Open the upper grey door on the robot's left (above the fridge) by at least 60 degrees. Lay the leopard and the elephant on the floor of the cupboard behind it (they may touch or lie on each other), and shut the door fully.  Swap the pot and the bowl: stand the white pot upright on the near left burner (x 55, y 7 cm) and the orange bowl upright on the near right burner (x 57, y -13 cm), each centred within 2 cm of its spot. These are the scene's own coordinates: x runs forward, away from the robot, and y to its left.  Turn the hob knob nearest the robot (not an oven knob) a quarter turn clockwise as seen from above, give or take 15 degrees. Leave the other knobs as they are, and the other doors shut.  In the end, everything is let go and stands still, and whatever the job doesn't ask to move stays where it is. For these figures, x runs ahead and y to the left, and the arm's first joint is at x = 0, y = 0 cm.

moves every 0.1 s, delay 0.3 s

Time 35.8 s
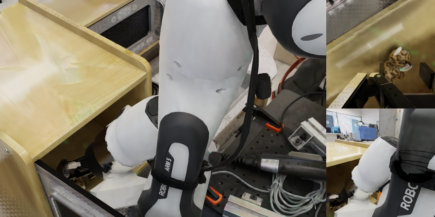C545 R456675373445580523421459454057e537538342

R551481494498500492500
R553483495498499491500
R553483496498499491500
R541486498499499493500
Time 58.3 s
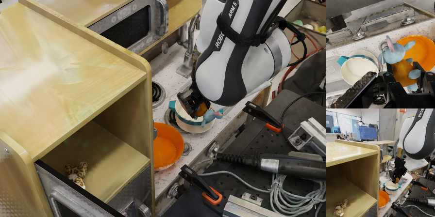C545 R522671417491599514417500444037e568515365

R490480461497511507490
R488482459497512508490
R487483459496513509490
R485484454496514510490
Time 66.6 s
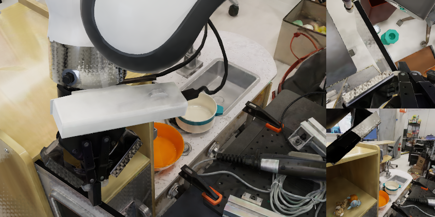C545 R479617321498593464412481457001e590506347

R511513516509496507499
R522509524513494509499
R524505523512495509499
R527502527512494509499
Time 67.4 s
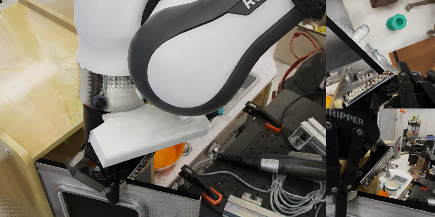C545 R485625330493597479417482447001e594505347

R511501536513496508499
R506501540513496508499
R503501542513495508499
R500500542513495508499
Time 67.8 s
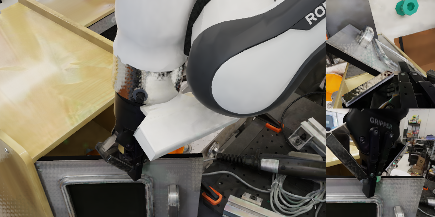C545 R492626341487599492423485438001e603505347

R494500543513495508499
R489500543513495507499
R486500543513495507499
R481500539512495506499
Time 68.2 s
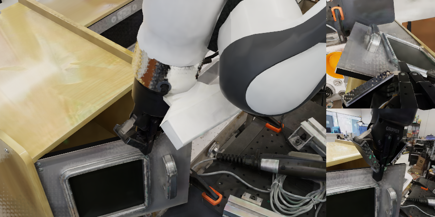C545 R495627354481598506428490432001e608505346

R478501533510496505499
R477503525507497504499
R476504519505498503499
R475504515503499503499
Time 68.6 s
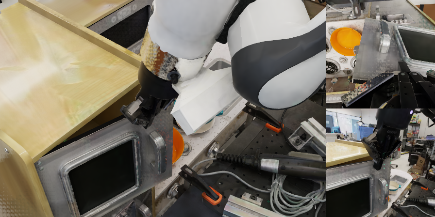C545 R494626368476595519433497426001e608505345

R476503510502500503499
R477502508501500503499
R478502507501500503499
R478502507
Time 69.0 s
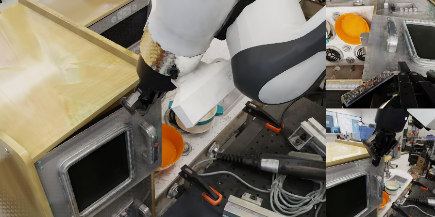C545 R492626375473593525436502424001e606505345

R478502507501500502499
R478502507
R479502506501500503499
R480502503
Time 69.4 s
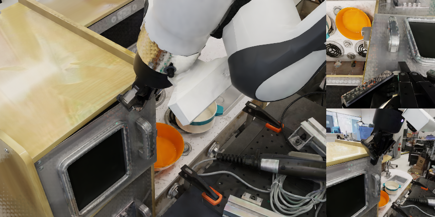C545 R490626378472592527436503423001e604505345

R482503501
R483503499
R483502498
R483502498
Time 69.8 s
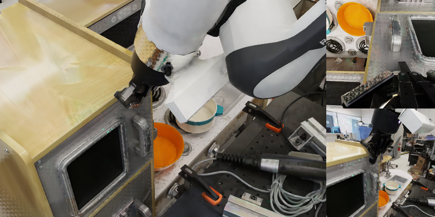C545 R489626380472592529437505423001e602505345

R483502498
R485502498
R490502499
R491500501
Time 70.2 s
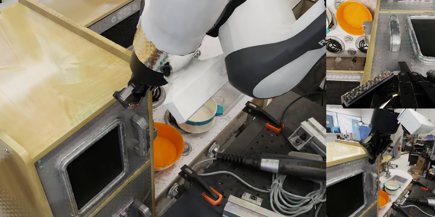C545 R488626380471591529437504423001e601505346

R493498503
R493497504
R494497504
R494497504
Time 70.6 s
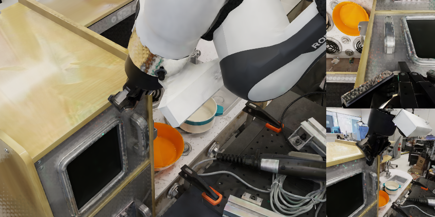C545 R486628379471592528437503423001e599505346

R505497500
R517497496
R530502503497505500514
R542507509494510500500
R544507511493511500500
R544510517491514500500
R543512521489515500500
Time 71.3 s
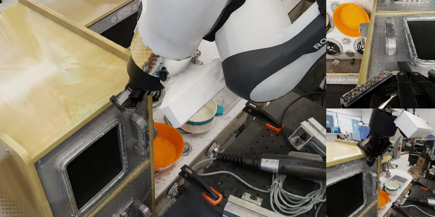C545 R488629380472592527435503424009e600505346

R536510518490513500500
R535512520489513500500
R536514520488514500500
R531512515490512500500
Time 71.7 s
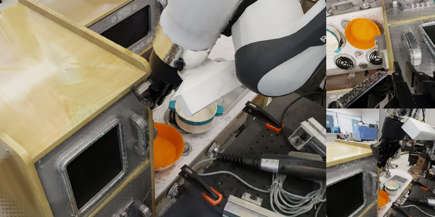C545 R498633386476594524424497435016e603505347

R532514516489512500507
R532516517488514500507
R528515514489511500505
R528518516489512500505
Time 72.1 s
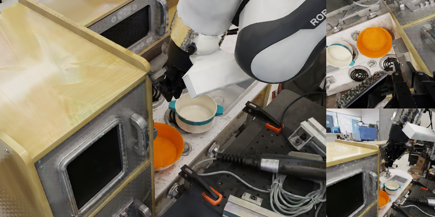C545 R506636395480596519414492449016e604505349

R528521516489514499505
R524519511490512499500
R523522514491513499500
R522524517491515499500
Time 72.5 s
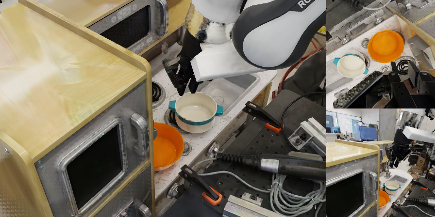C545 R514640403482598512407488465026e604505352

R517521515493513499500
R516526518495515498507
R515529520496517497507
R512526515497515498506
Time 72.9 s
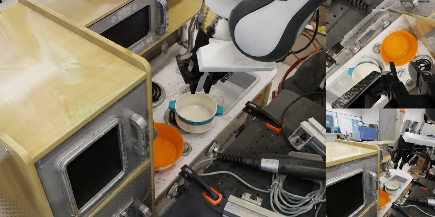C545 R522646409485599507403487482028e601505355

R512530518498517497500
R512533520500520496500
R509527516500517496500
R508531518502518495500
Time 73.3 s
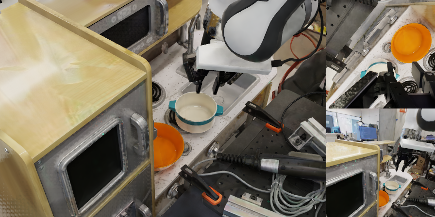C545 R526653416488599507401488497035e593506359

R507534520503520494500
R506539522506522493500
R505543522508523491500
R502544522509523490500
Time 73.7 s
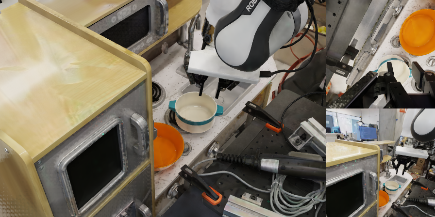C545 R528661422493599510402492516035e582510364

R500544522510523489500
R499544524511523489500
R500543525512523489500
R501542526512523489500
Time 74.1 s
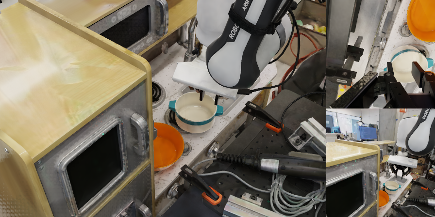C545 R530672428504599516408497538035e565517366

R502539524512522490500
R502529519509517491500
R502523517507515492500
R503517514506514493500
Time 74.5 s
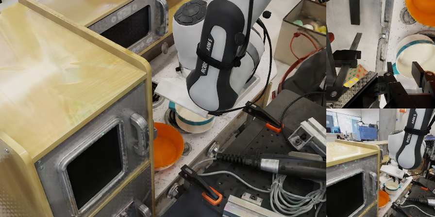C545 R529685435518595524418500558035e547530364

R503512512505513494500
R503508509504511495500
R502506506503509496500
R502504504503508496500
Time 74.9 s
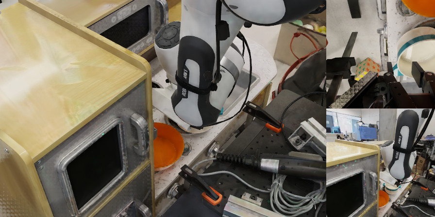C545 R529695440528592529427501569035e536542361

R503502503502508497500
R503501502502507497500
R503501502502507497500
R503499501502506497500
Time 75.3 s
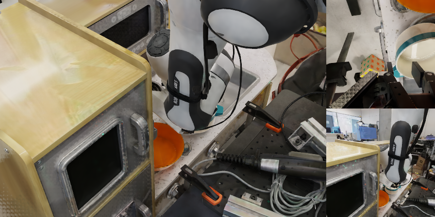C545 R529699443533590530433500574035e532549361

R503497499501505497500
R503494497500504498500
R503493496500503498500
R503491496499503499500
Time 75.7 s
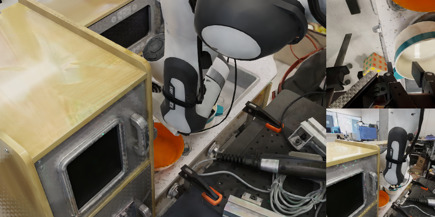C545 R529701444535588530436499577035e530552360

R503491496499503499500
R502492496
R501494496
R500495496
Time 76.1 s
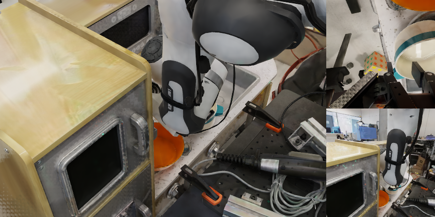C545 R529701444537588530437499578035e529553360

R500496497
R501497498
R501498498
R502499498
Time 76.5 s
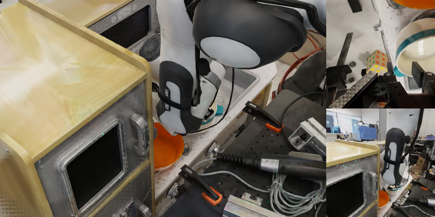C545 R530700444538588530439500579035e529553358

R502499498
R502500499
hold
hold
